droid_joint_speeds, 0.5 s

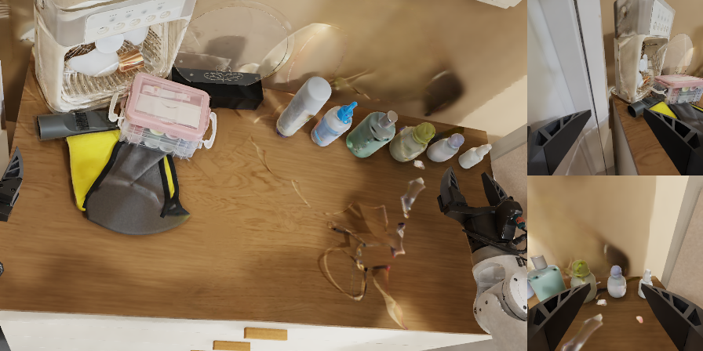R joints 76 -7 -106 -96 95 -19 -5, 546 -473 86, 98 2 -19, 1 -100 -3, 78. L joints 93 -82 -125 -127 6 48 -53, 463 330 99, 93 -21 -29, -23 -97 -3, 90. Camera 131 207 873, 39 -31 -87, 1 -94 34

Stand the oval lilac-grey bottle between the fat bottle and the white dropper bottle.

[0.11, -0.28, -0.31, -0.10, 0.24, -0.16, 0.07, 0.00, 0.00, 0.00, 0.00, 0.00, 0.00, 0.00, 0.00, 0.00]
